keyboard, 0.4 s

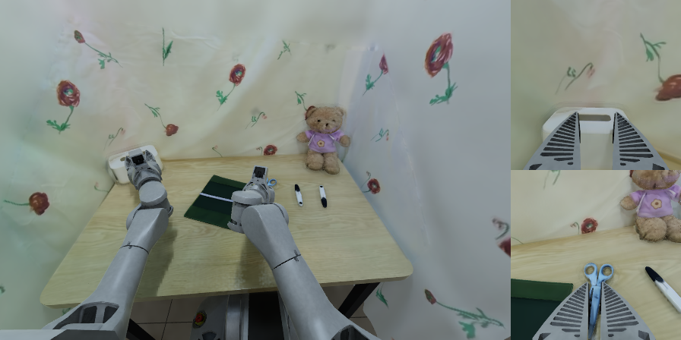R 32 553 575, 17 57 80, 97 3 -22, 19. L -468 467 669, -56 9 82, 83 -1 56, 60. Base. Camera 578, 0 63 78, 100 1 0

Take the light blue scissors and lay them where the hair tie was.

R> d8 r37 w1 i1 q7 j8 x19 L> d39 r24 s29 e4 l7 x14
